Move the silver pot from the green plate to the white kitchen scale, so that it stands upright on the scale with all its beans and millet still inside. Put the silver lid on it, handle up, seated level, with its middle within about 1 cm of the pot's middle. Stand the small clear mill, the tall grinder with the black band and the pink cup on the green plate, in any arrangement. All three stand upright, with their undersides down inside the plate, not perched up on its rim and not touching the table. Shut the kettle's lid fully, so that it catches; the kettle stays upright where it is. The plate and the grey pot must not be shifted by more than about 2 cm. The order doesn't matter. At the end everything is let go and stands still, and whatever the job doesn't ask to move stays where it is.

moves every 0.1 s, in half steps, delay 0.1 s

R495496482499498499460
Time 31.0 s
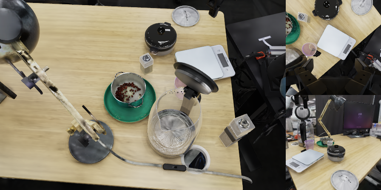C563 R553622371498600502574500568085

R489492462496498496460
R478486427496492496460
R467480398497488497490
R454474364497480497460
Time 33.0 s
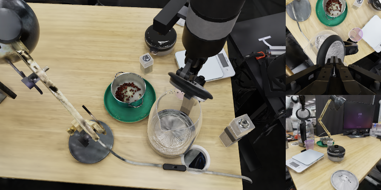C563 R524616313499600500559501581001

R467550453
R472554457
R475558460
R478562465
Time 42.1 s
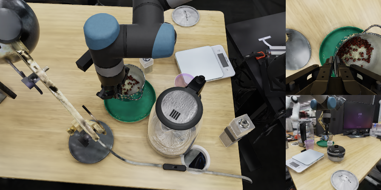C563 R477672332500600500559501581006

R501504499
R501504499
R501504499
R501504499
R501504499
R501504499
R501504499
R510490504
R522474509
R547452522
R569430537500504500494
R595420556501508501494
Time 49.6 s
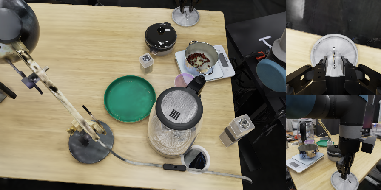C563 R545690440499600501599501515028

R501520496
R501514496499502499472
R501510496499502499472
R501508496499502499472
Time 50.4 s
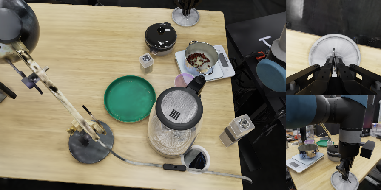C563 R545692439499600500599501514004

R503470497
R503446497
R500426500
R499424501
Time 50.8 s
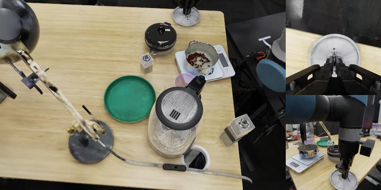C563 R545690439500600500599500514004

R499430501
R499448501
R499464501
R499476501
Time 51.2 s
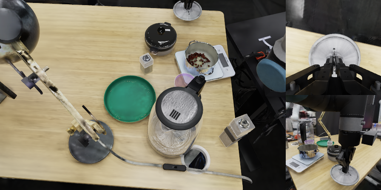C563 R545682439500600500599500514004

R499484501
R499490501
R499494501
hold
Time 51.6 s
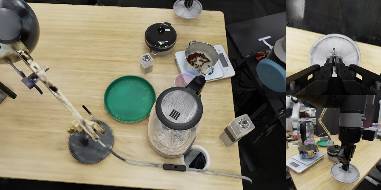C563 R545680439500600500599500514004

hold
hold
hold
hold
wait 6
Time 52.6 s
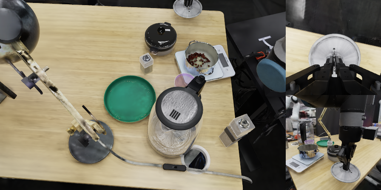C563 R545680439499600500599500514004

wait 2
R502484486
R503466470
R508440433
R512420399
R515408364
R519402339
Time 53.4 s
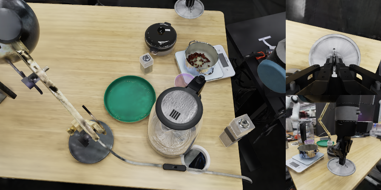C563 R546673431500600500599500514004

R520406321
R521414308
R520432300501500493496
R523448294502500486496
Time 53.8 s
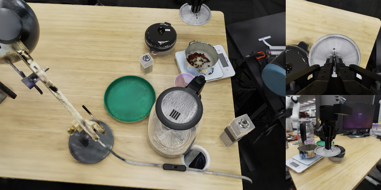C563 R548663412500600500599500514004

R524478295504500479496
R526504300505500474496
R523528332505500477496
R521544363505500483496
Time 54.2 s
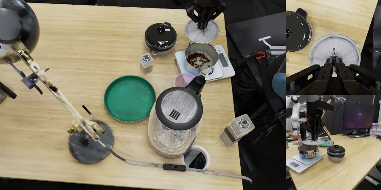C563 R550660385509600501599491514004

R514552409502500489496
R508554445503502494496
R502548472
R497540486
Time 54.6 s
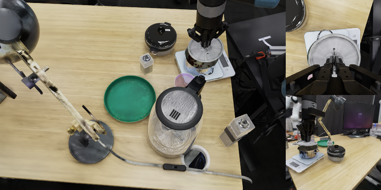C563 R552666374513599502598487514004

R493528493
R490520496
R486512498
R484508499
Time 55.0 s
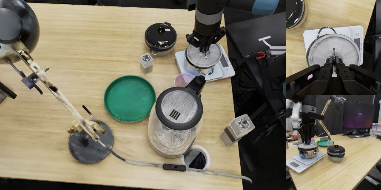C563 R551670373513599502598486514004

R483508498
R482506499
R486508500
R489508500
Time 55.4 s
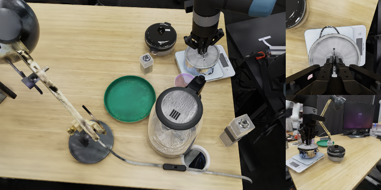C563 R550671373514599502598486514004

R492506500
R494504500
R496502502500500500515
R496500502500500500515
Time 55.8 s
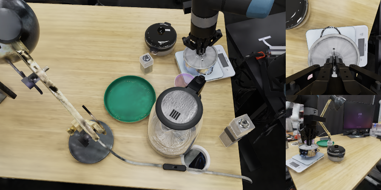C563 R549672373513599502598486514004

R497500500500500500515
R497498500500500500515
R497498500500500500510
R497498500
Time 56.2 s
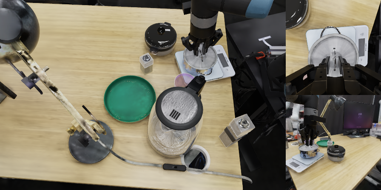C563 R548672373514599502598486514019

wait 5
R500478500
R499458499
R482440472500502503540
R467426444499504507540
R443448403499508516540
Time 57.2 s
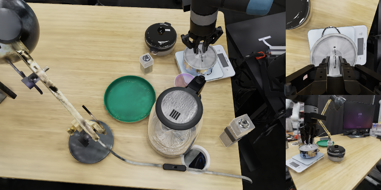C563 R547668372514599502598486514019

R423474368499512521540
R423516357498514523540
R426552354498514523540
R445566383496512519529
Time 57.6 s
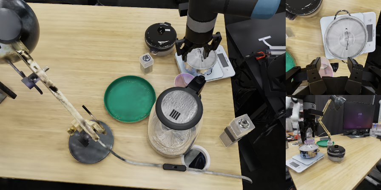C563 R538665356505600501599495509059

R463572411499508513525
R480556443499504507521
R490540466499502504509
R497524483
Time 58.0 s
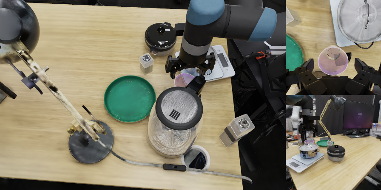C563 R534672347500600501600500506084

R500514492
R501508496
R501506499
R503504500
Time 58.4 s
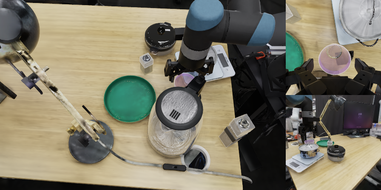C563 R533674345499600500600501505084

hold
hold
hold
hold
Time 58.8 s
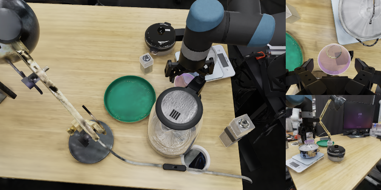C563 R534675345500600500600500505084

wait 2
R500512500
R500526500
R500534500
R499540499
R500536500
R500532500
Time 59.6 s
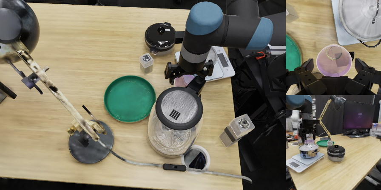C563 R534678345499600500600501505084

R500522500
R500514500
R500510500500500500460
R500508500500500500460
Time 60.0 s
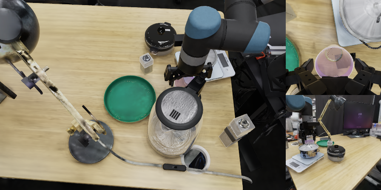C563 R534681345499600500600501505084

R500506500500500500460
R500504500
R497488500500500500460
R494472500500500500460
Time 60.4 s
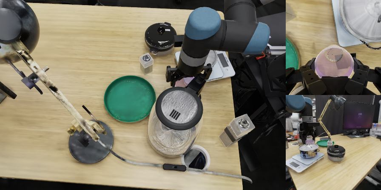C563 R534681345499600500600501505070

R489452500501500499460
R483434501500500500460
R483432501
R483436501
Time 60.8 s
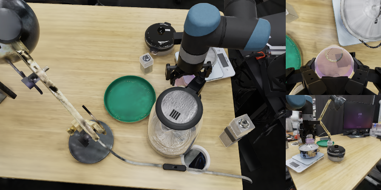C563 R533677345500600500600500505070

R489452500
R492466500
R494478500
R496486499
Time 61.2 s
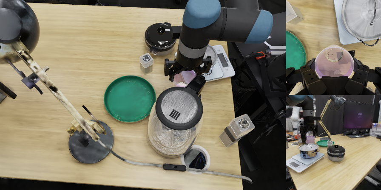C563 R532672345500600500600500505070

R496490499
R496492499
R499496499
hold
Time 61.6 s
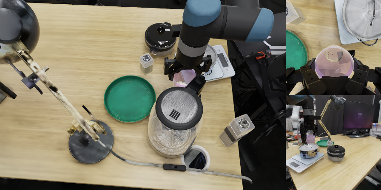C563 R531670345500600500600500505070

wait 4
R484486499
R470468497
R426452488
R388440483
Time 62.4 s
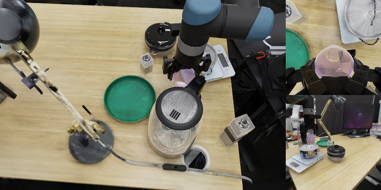C563 R529668345499600500600501505070

R349450468
R322464456
R309496444
R303522433
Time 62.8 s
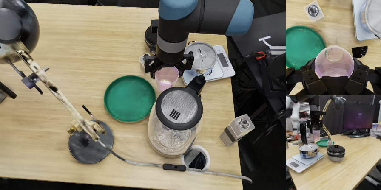C563 R510662341499600500600501505070

R318550431
R334570432
R374580448
R410586462
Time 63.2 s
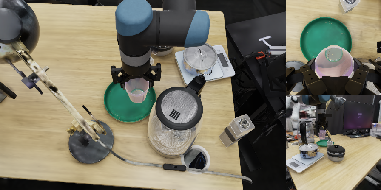C563 R489667333499600500600501505070

R444582475
R468576487
R484562493
R491550497
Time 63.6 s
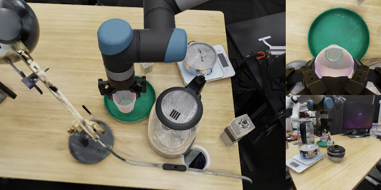C563 R483675330499600500600501505070

R497536500
R500526500
R501518501501500499515
R503514500501500499515
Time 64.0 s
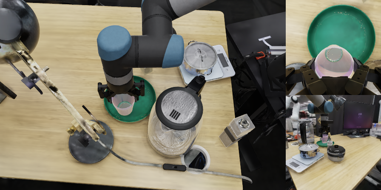C563 R482679330499600500600501505070

R503512500500500497515
R503510500500500497515
R501506501500500497515
hold
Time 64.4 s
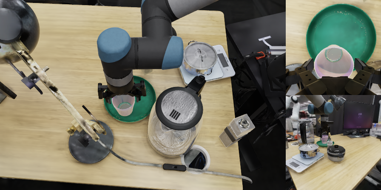C563 R482681330500600500600500505085

hold
hold
R497496500
R497496500
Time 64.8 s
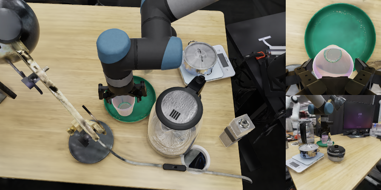C563 R482681330501600500600499505085

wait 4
R500480500
R500460500
R505440510
R508426518500498503500
R523414549500488503477
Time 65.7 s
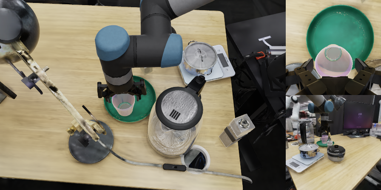C563 R482678330501600500600499505085

R537408578500480503477
R553414613500462500477
R568422641500450500490
R577450660500440500486
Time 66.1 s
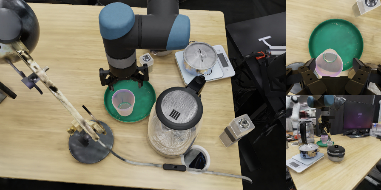C563 R486668338500600500599500513069

R584474671500434500500
R580508663500440500500
R576534650500448500500
R560546617500464500500
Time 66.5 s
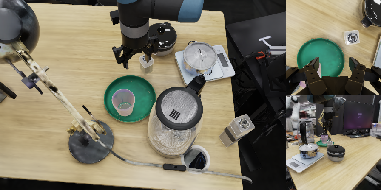C563 R496664360500600500591500541062

R545552586500476500500
R530540553500488500500
R518526531500494500500
R510516515
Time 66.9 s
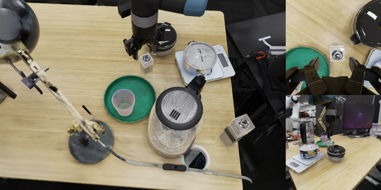C563 R500669369500600500587500549062

R507508507
R506506503
R504504501
R504502501
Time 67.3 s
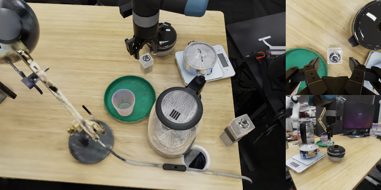C563 R501670371500600500587500550062

hold
hold
hold
hold
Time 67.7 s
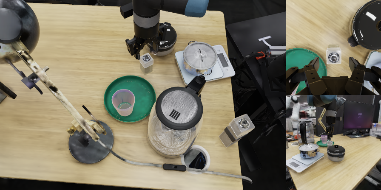C563 R501671371500600500587500550062

hold
R499514499
R499532499500496500500
R499546499
R499558499
R499558499
R501554499
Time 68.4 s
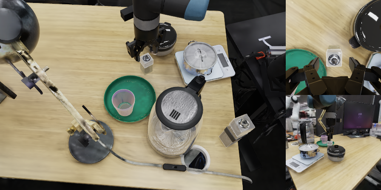C563 R501675371499600500586500551062

R501546499
R501538499
R501528499
R501520499
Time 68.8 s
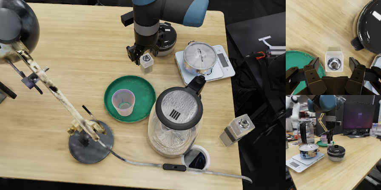C563 R501680371499600500586500551062

R501514499500500500460
R501512499500500500460
R501510499500500500460
R500506500
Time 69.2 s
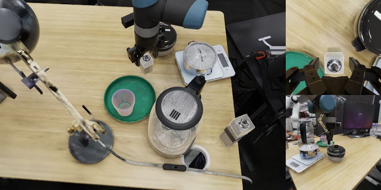C563 R501682371499600500586501551053

R499488499500500500460
R499468499500500500461
R500444500500500500465
R499422499500500500465
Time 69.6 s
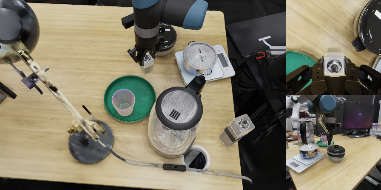C563 R502681371500600500586500551035

R497420500500500500465
R497424500
R497442500
R497458500
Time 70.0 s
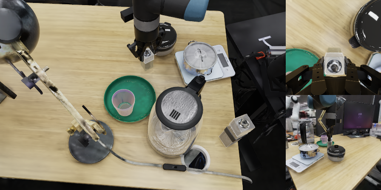C563 R502673371500600500586500551035

R497472500
R497480500
R497486500
R497492500
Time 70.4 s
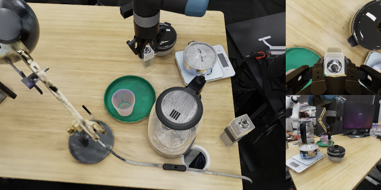C563 R502670371500600500586500551035

R499496499
hold
hold
R500504500
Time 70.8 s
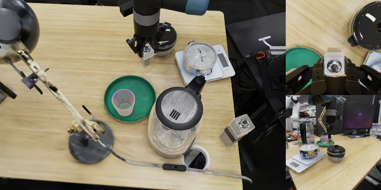C563 R501669371500600500586500551035

R500504500
R500504500
R500504500
R500504500
R501504499
R501504499
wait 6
R491484492
R482466484
R453454456500504500490
R426446430500508500490
R399470406500512500490
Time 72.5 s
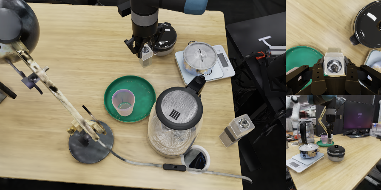C563 R498666368500600500586500550035

R382498386500514500490
R387532386501514501490
R399558392501512501490
R427572418501508501490
